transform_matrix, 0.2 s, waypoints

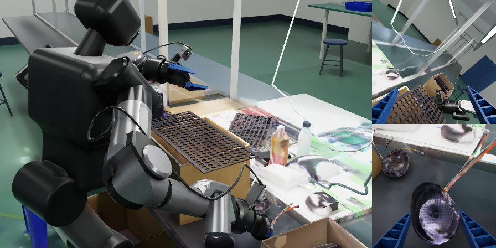R 248 -468 68, 79 3 -61, 4 -100 0, 67. L 397 -88 415, 14 -99 1, -71 -10 70, 100. Camera -689 -1035 844, 68 63 -38, 68 -73 0
right matrix: 0.614 0.043 0.788 0.248 0.026 -0.999 0.035 -0.468 0.789 -0.001 -0.615 0.068; gripper: 0.067
left matrix: 0.689 -0.711 0.140 0.397 0.103 -0.095 -0.990 -0.088 0.718 0.696 0.007 0.415; gripper: 0.100

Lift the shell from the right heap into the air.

right matrix: 0.613 0.043 0.789 0.246 0.026 -0.999 0.034 -0.468 0.790 0.000 -0.613 0.079; gripper: 0.026
left matrix: 0.690 -0.710 0.140 0.397 0.103 -0.094 -0.990 -0.088 0.717 0.698 0.008 0.415; gripper: 0.101
